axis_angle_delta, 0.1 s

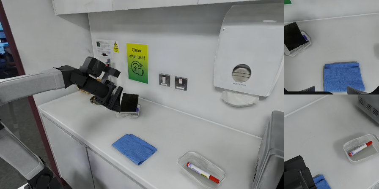R 349 -4 240, 76 -2 -64, -5 -100 -3, 66. Camera -27 -538 597, 66 63 -42, 68 -73 -2

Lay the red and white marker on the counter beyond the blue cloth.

position: 2.2 -3.2 -1.8; rotation: 0.32 0.16 -0.93 13.4; gripper: 5.8
